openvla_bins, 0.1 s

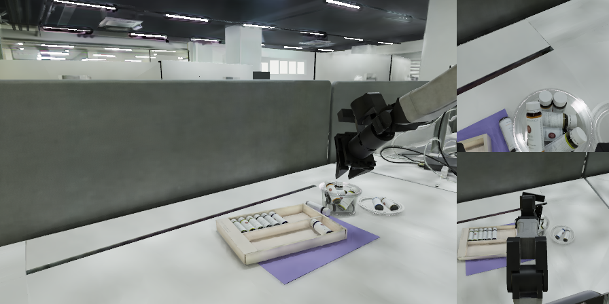R 325 67 808, -13 40 91, 99 5 12, 35. Camera 377, -1 -98 -22

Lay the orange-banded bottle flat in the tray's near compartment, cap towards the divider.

128 128 128 128 128 128 122
